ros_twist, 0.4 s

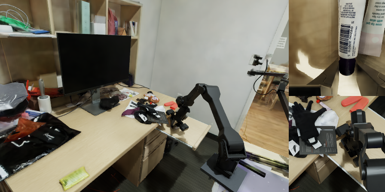R 432 -250 -59, 30 6 -95, -95 9 -29, 14. Camera -72 600 591, 63 -65 -41, -68 -73 11

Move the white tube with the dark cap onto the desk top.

twist: {linear: {x: -0.003, y: 0.001, z: 0.115}, angular: {x: 0.00, y: 0.00, z: 0.00}}
gripper: {position: 0.000}
